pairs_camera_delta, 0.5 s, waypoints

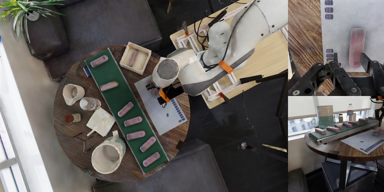R 72 -63 909, -2 8 100, -88 48 -5, 45. Camera 963, 0 -8 -100

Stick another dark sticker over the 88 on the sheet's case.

position x=+34 y=-16 z=+43 rotation rx=-0.1 ry=+0.8 rz=+0.1 grip=-1
